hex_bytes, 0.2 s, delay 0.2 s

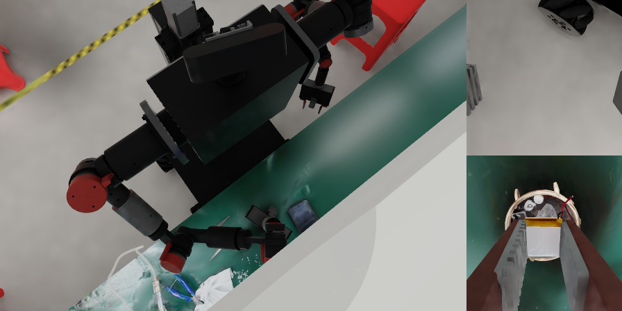R 104 1074 -43, 0 100 0, 83 0 -56, 18. L 384 1425 484, 3 94 -34, -91 17 38, 70. Base. Head -18 52. Camera 1104, 0 98 17, 100 0 0

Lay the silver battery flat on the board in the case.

7FE8078107F78007FF8D0800800800800800800000800800800800800
